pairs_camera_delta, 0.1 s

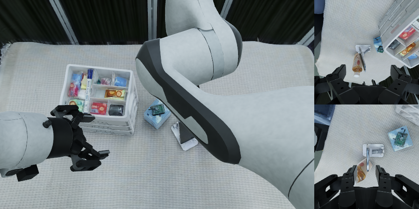R 89 -11 660, 11 57 81, -44 -71 56, 36. L -138 73 536, 45 10 89, -45 -83 32, 85. Camera 884, 1 -36 -93

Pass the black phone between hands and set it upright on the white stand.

R: position x=+2 y=-1 z=+1 rotation rx=+0.0 ry=+0.3 rz=+0.3 grip=-1 | L: rotation rx=+0.1 ry=+0.1 rz=+0.0 grip=+1
